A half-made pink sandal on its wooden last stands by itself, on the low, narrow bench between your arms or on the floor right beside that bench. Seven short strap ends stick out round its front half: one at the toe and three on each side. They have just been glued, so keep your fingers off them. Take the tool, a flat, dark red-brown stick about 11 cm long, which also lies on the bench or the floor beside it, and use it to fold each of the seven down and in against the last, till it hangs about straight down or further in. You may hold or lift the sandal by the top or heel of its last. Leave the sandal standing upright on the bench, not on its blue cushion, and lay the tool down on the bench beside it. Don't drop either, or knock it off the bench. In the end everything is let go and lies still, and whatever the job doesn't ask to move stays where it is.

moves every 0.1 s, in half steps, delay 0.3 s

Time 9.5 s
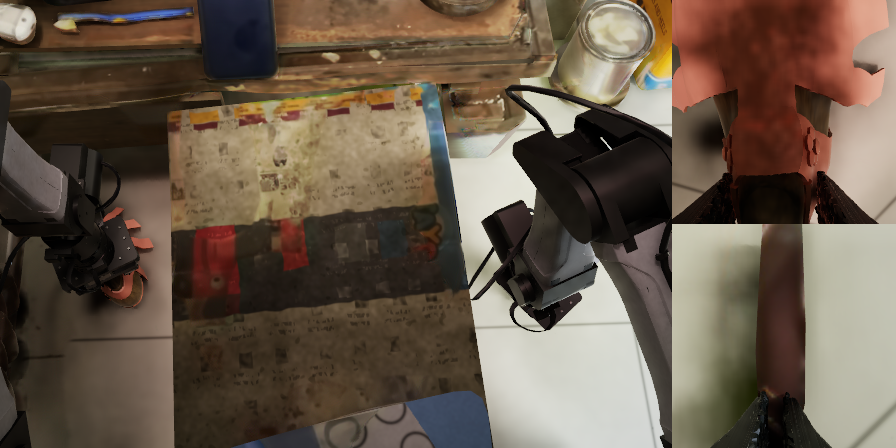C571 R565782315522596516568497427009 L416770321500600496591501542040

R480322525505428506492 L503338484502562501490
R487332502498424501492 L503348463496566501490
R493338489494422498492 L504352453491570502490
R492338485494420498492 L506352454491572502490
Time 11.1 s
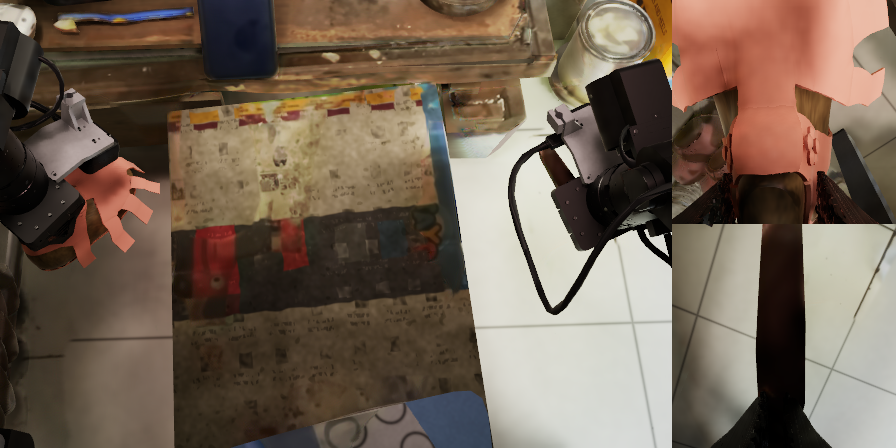C571 R556704322491597521587498549009 L424696315499600495570498429040

R391472523508420515492 L572476497511566493490
R390470525508420515492 L574482497511566493490
R389470523508420515492 L575486500509566492490
R390470519507420517492 L577490502509566492490
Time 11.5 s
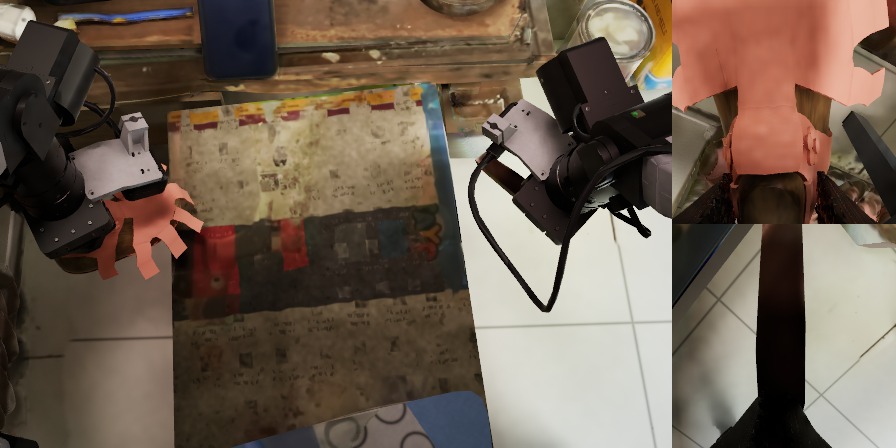C571 R544706324485598513563500578009 L434695312497600494542496409040

R392472513506420516492 L579492507509566492490
R392472511504420516492 L581496508509566492490
R393476509504420516492 L583496510509566490490
R391482507502420515492 L583496510509566490490
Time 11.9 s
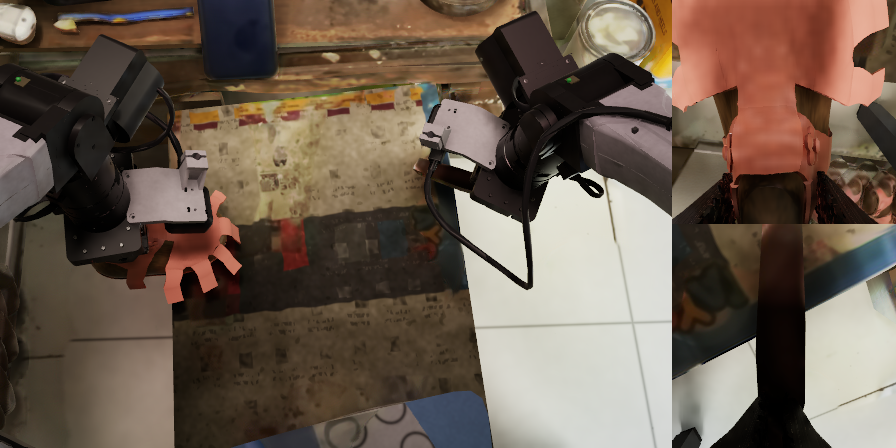C571 R531707328480598506531501595009 L444695310496600494510495401040

R402496500500426515492 L580494512509562490490
R411506496500432515492 L578494511509560490490
R432514490500448515492 L570492511507552490490
R445514490500462515492 L562492510507546490490
